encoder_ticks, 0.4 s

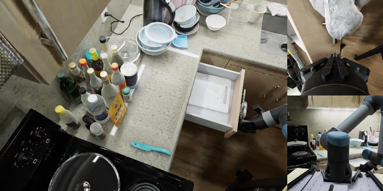R joints -241 -38 130 -158 -55 -15, 401 -156 -99, 33 56 -76, -69 -40 -60, 1. Camera 495 427 901, 36 -29 -88, -64 -76 -1
-690,1620,3524,245,1417,1883,1

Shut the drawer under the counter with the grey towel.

-558,1699,3470,84,1541,2042,0
